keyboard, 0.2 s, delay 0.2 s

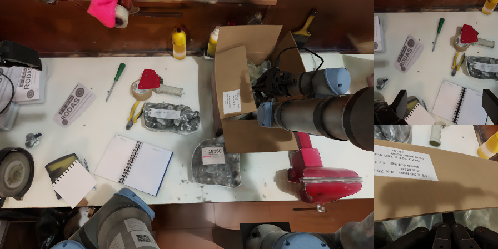R 271 683 493, -53 73 43, 11 -44 89, 0. L -334 325 284, -4 88 48, 100 2 4, 88. Camera 890, 1 90 44, 100 -2 0

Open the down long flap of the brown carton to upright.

R> a7 r9 s1
